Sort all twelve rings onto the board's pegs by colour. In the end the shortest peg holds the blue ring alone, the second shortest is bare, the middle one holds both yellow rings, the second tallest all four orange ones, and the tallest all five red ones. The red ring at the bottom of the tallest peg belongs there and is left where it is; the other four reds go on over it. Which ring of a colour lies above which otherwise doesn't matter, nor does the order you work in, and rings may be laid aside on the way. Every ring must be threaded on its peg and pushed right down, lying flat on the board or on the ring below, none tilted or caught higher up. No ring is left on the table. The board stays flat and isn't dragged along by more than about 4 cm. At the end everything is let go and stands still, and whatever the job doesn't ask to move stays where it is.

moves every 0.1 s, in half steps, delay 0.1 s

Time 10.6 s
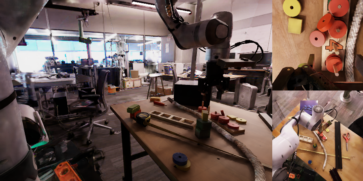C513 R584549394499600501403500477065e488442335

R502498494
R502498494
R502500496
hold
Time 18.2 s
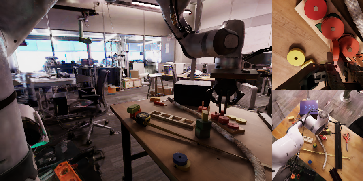C513 R592559385501600500412500548009e492446336

hold
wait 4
R500486500
R500474500
R500456498
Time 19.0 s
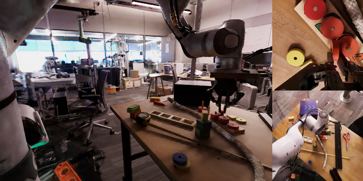C513 R591558385500600500412500548009e491446336

R500442496
R504448462508514504491
R510458428515528511491
R514476393525548519491
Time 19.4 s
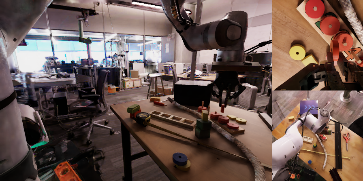C513 R592551384498600503413497550009e491444333

R516492371533560526491
R512500364538570530491
R508502368540574530491
R505508378540574530491
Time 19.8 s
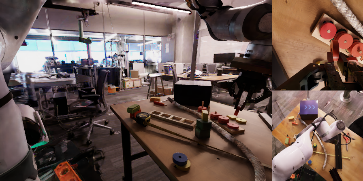C513 R596549366489597522433477571009e494441323

R503514388540574532491
R496536426534568530491
R492558457530562528491
R491568487517542519491
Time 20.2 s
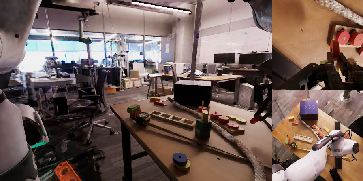C513 R598550349487587547466452581009e498441312

R490574501505524512491
R496564506498514506491
R504552504496510502491
R506536498494508500491
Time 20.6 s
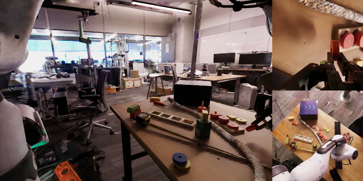C513 R596557349486582555478443580009e501443310

R506528492494508500491
R509522488494508500491
R509520488494508500491
R507522488494508500491
R507522488494508500491
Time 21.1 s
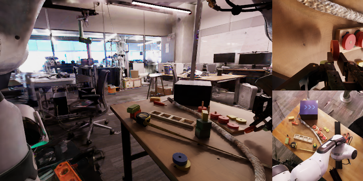C513 R597559349487582555479443580009e501444310

R505520490494506500491
R500516494
R500508498
hold
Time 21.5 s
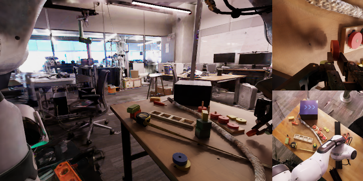C513 R597561348488584554481445581009e502445311

hold
hold
hold
hold
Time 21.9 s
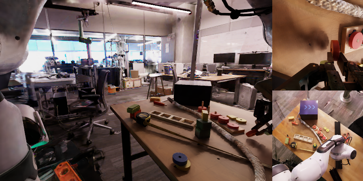C513 R598562348489584553481445582009e502445311

R498498496
R498498496
R498498496
R498498496
R498498496
R498498498
hold
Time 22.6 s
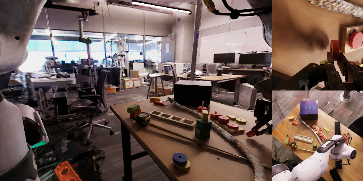C513 R598562348489584553481446582009e502445311

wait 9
R498502500
R498506500
R498506500500500500514
R498504500500500500511
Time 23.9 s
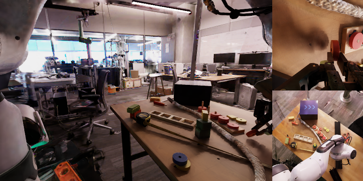C513 R597562348488584553481446582009e502445311

R500504500500500500511
hold
hold
hold
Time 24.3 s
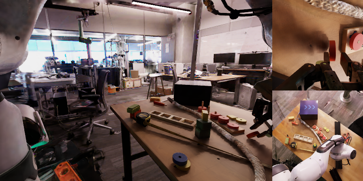C513 R597562348488584553481446582020e502445311

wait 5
R502498498500500500509
R502494496500500500509
R505484490500500500512
R505474484500500500505
R501464478500500502526
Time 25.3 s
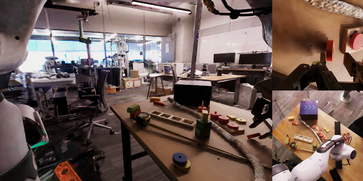C513 R597562347488584553481446582033e501444311

R494456474500500506521
R490450503492500504519
R488446533482500501510
R485458581470500496500
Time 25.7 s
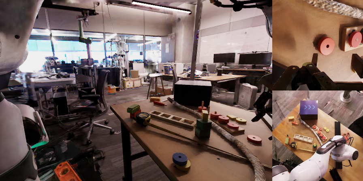C513 R598557345488586550481448583055e500442311

R483472617460500494500
R482488635453500489500
R482498639449500487500
R488502634447502487500
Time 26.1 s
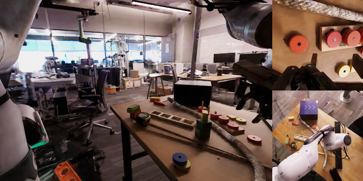C513 R595553362490594533478466592056e494440320

R497500628449502487500
R509504625455504487500
R515512623461504488500
R529534594475504490500
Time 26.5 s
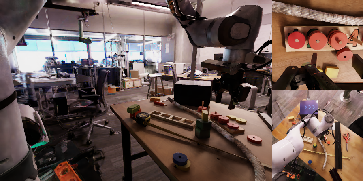C513 R590551383497600509476491597056e489442334

R542552567487504489500
R539558526492502496500
R532556502494502500500
R524538495
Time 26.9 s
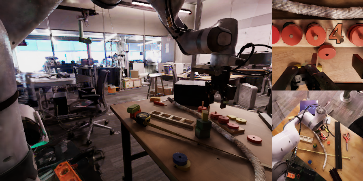C513 R591557393501600501477499597056e489449341

R520522501
R518510505
R516506507
R516506507
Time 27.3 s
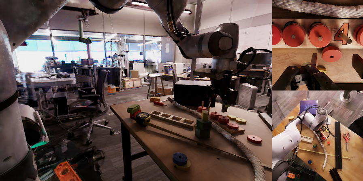C513 R592559392501600500477500597056e491451342

R512508507
R508508504
R502506504
R498502502
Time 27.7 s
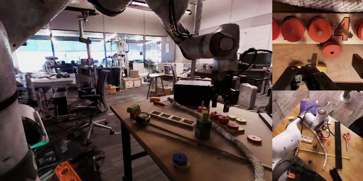C513 R594560392501600500477501597056e492453343

R496498502
R494496502
R494496502
R494498502
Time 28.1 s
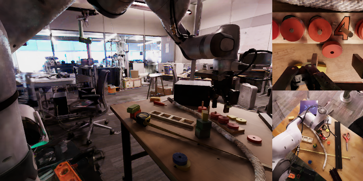C513 R594561392501600499478501597056e492454343

R496498500
R496498500
R496498500
R496498500
R496498500
R494504498
R490512493
R490520493
R492526494
R496528496
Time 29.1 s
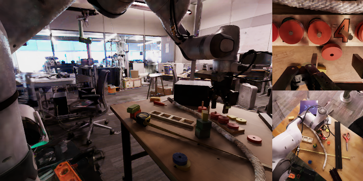C513 R593562392500600499478501597056e492454343

R500528498
R504526500
R506524500
R506520502
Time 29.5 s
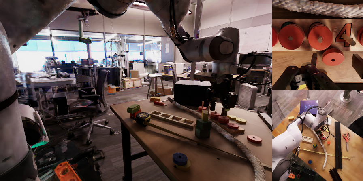C513 R592564392499600499478501597056e492454343

R508516502
R508514502
R508512500
R508512500
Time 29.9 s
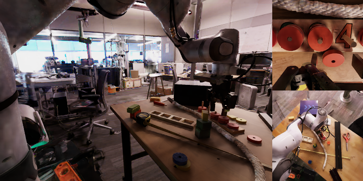C513 R592565392499600499478501597056e493454343

R506512500
R502510500
R500504502
hold
